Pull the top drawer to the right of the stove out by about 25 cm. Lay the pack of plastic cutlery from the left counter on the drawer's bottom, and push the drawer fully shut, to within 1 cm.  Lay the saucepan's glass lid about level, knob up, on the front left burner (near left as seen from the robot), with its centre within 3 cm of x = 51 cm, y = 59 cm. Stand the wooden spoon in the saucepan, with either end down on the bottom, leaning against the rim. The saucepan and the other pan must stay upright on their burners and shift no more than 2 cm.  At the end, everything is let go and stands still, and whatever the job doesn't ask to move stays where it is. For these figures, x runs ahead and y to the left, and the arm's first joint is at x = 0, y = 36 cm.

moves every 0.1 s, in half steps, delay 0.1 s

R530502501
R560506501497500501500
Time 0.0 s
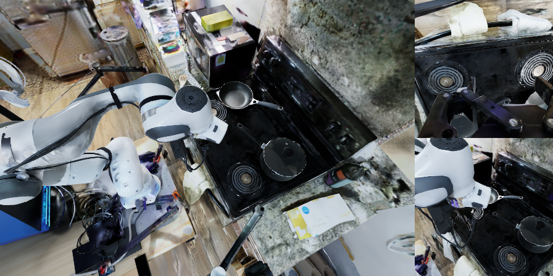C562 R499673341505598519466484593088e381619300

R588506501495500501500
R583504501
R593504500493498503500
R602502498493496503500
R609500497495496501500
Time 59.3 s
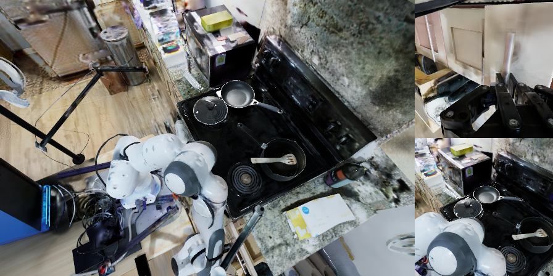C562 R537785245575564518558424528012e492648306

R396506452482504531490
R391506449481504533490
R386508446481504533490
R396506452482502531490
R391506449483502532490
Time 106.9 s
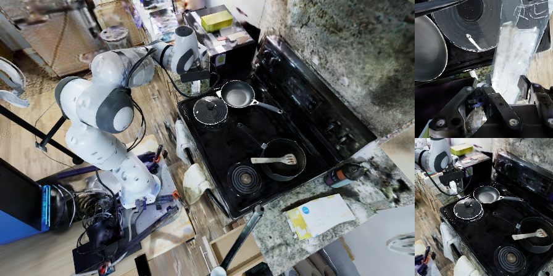C562 R490704446510598517401512492045e427607335

R527460384478530489490
R524466400483526490490
R524466398483526490490
R524466393481528489490
R527466381478530489490
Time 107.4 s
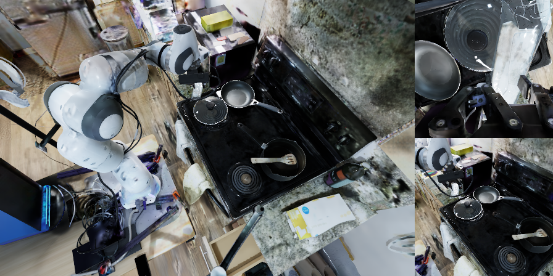C562 R494700433515599508401515503045e422606329

R523468402483526490490
R523468399483526490490
R524468393480526490490
R527468381478528489490
R522472401483524490490
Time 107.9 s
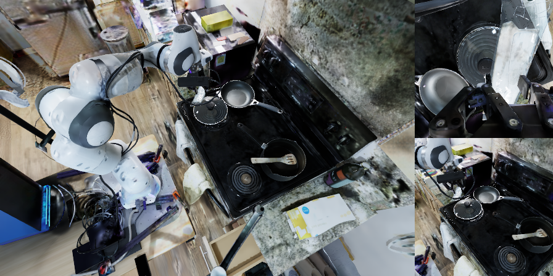C562 R498696418518598497402518513045e418606325

R521472398483526490490
R521472391482526491490
R524470382480530490490
R520472400483524490490
R519474397483526490490
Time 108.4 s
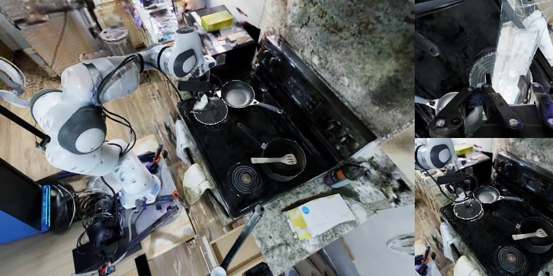C562 R502694402519597485405522523045e414606321

R518474392482526491490
R522474381480528490490
R518476399484524493490
R517476396484524493490
R517478394484524493490
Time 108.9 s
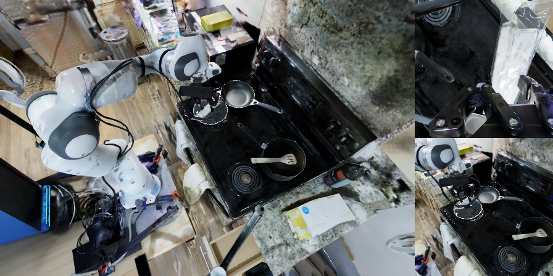C562 R505692388518596476408525531045e412606319

R519476381482528491490
R515478400485524491490
R512478398485524491490
R512480393484524493490
R512480382482526491490
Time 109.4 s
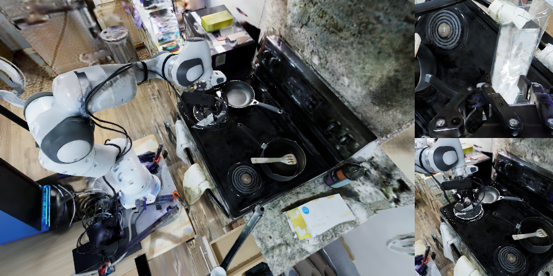C562 R508691375516594469411527537045e410606317

R511480399485522494490
R510482397485522494490
R510482394485522494490
R512482382484524493490
R508482400485522494490
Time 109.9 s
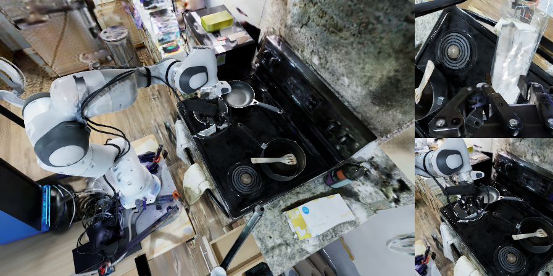C562 R511691360512591461415530544045e408607316

R507484399485522494490
R507486395485522494490
R508486388484522493490
R504486403485520494490
R502486410487520495490
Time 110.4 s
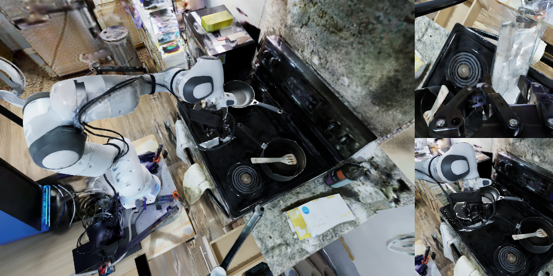C562 R514691345509589455419533549045e407607316

R499486420487518495490
R500484426488516493490
R499484432488516493490
R497484438490514494490
R496484444490512494490
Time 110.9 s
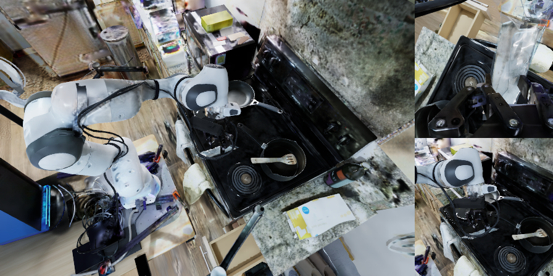C562 R515692336506588452422534553045e407607316

R496484449490512494490
R496482451490512494490
R496482451490512494490
R496482451491512492490
R496482456492510493490
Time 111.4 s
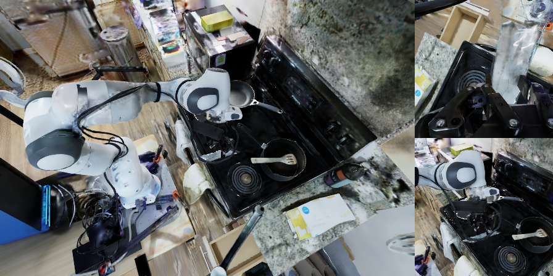C562 R516692331504587450424535555045e407607316

R495482462492510493490
R493482468492508493490
R494482471492508493490
R494482471492508493490
R495482474492508493490
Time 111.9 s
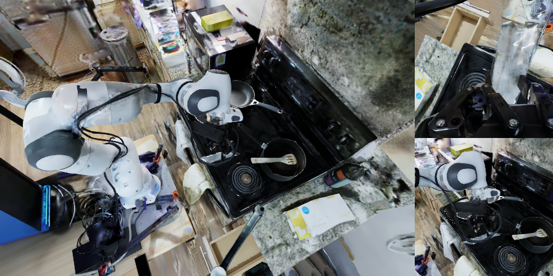C562 R516692330504587450425535555045e406607316

R493484477494506494490
R495490485497504498490
R495494492
hold
hold
